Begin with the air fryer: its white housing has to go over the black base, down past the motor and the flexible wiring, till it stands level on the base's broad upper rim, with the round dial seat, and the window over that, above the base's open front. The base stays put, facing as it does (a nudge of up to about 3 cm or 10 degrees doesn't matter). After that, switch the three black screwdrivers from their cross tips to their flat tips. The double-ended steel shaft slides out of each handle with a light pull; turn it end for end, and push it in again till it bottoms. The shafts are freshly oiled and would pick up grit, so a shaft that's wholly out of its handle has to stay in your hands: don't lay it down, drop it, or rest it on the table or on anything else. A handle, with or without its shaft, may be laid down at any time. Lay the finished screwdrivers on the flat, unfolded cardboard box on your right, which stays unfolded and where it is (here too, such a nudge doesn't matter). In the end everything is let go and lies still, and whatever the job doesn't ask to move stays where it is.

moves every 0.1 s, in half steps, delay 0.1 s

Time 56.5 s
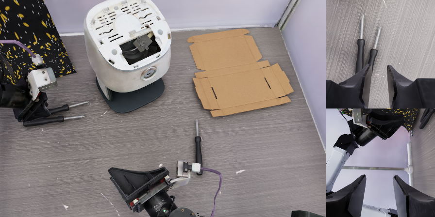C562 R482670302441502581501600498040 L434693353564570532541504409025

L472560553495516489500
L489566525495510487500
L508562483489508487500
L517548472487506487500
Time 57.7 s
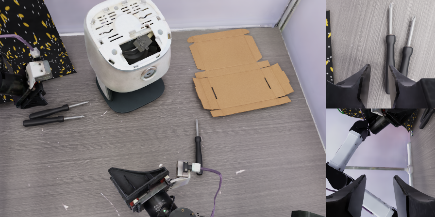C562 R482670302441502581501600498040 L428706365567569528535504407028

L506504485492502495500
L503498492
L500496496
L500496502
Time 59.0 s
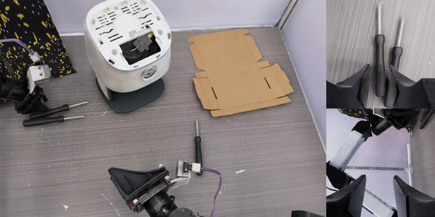C562 R482670302441502581501600498040 L429707362570568524534498406028

hold
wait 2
L499514506504498500500
L499526512506498501500
L499540510
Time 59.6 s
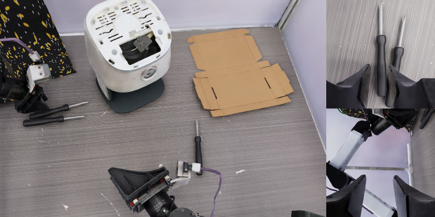C562 R482670302441502581501600498040 L429707363569568525534500406028

L502554502
L505564492
L505562489494498499500
L505552487494498499500
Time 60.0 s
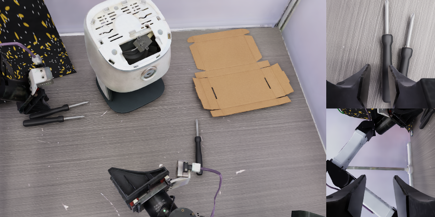C562 R482670302441502581501600498040 L429712365569567527534502406028

L506542485492498499500
L506542483492498499500
L506542483492500499500
L506542483492500501500
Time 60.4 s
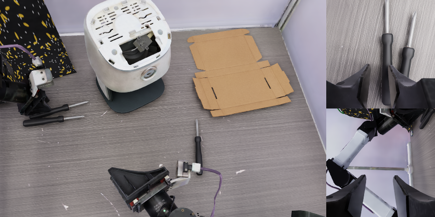C562 R482670302441502581501600498040 L429713365570566527535502406028

L504542482492500501500
L504542482492498501500
L504542482492498501500
L506542483492500501500
L504542482492500503500
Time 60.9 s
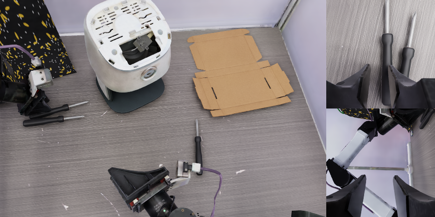C562 R482670302441502581501600498040 L429713365570566528535502406028

L502542482492500503500
L502542482492500503500
L502506484496500504500
L501470488500500504500
L502468486502500504500
L504468486503500506500
L503478492505500507500
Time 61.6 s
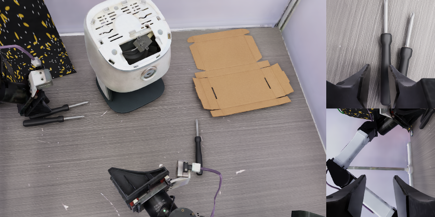C562 R482670302441502581501600498040 L429713364570566527535501406028

L503488494507500507500
L503500494504500504500
L503506492
L503500494
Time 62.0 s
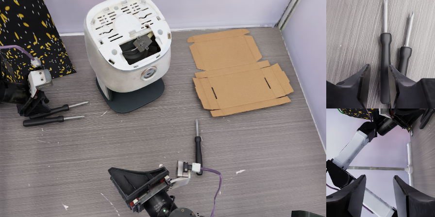C562 R482670302441502581501600498040 L429713364570566528535502406028

L503500494
L503500492
L503500492
L503500490
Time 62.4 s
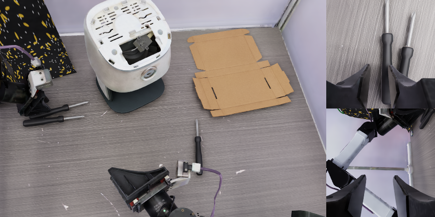C562 R482670302441502581501600498040 L429713364570566528535503406028

L503500490
L503498492
L503496494
L502496496
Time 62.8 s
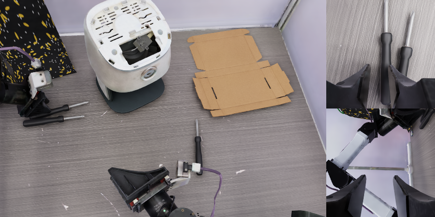C562 R482670302441502581501600498040 L429713364569566529535504406028

L502496496
L500496498
hold
L500496500
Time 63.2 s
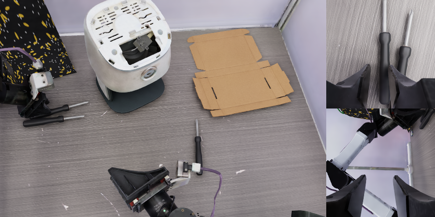C562 R482670302441502581501600498040 L429713363568567528535504406028

L502494500
L502494500
L502494500
L502496500
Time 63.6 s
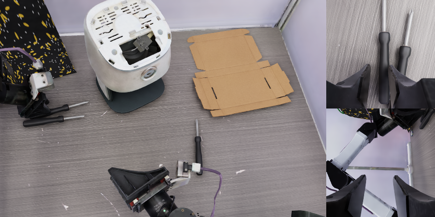C562 R482670302441502581501600498040 L429713363568567528535504406028

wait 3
L502506496496500498500
L503514494494500497500
L503524492492500497500
L503532492490500497500
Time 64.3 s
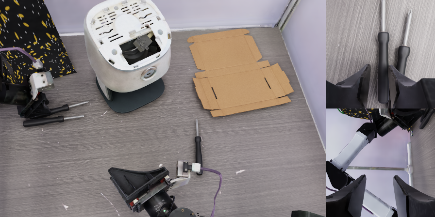C562 R482670302441502581501600498040 L429713363568567528535504406028

L503536492488500497500
L503540490488500497500
L503540492488500497500
L503540494490500497500
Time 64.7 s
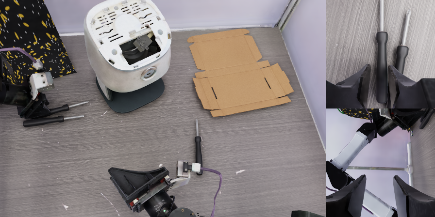C562 R482670302441502581501600498040 L429713362568568527535503406028

L503538494490500497500
L503536494492500497500
L503536494492500497500
L502534496492500497500
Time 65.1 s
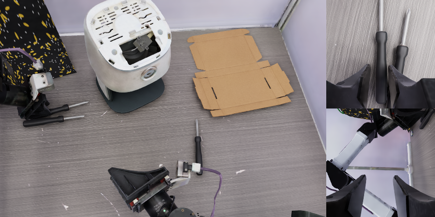C562 R482670302441502581501600498040 L429714362568568527535502406028

L502532496492500497500
L502520498
L502506500
hold
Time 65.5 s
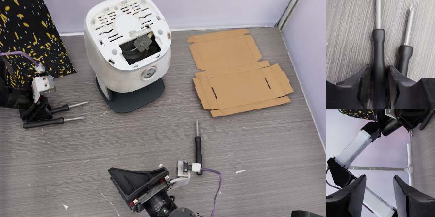C562 R482670302441502581501600498040 L429718361569568524535498406028

hold
L500500502500500500471
L500500502500500500471
L500500502500500500481
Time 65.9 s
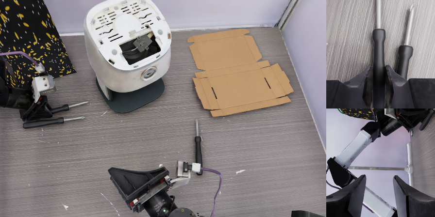C562 R482670302441502581501600498040 L429718361569568525535498406019

L500500502500500500481
L500500500500500500481
L501484492496500500490
L504466484490498499490
L504432486492496499490
L503398494498494500490
L517378478508490503490
